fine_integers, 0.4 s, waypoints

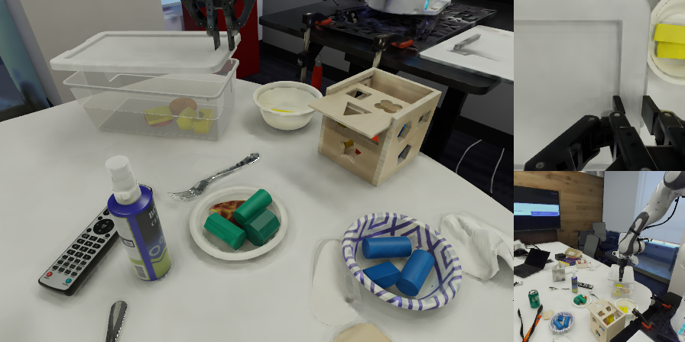R 466 -92 189, -2 5 -100, -61 79 5, 24. Camera 844 420 405, -51 -57 -65, -74 67 0
46620,-9221,18854,10057,-29685,-826,2364

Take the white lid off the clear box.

41401,6180,22737,7312,-30376,-504,4
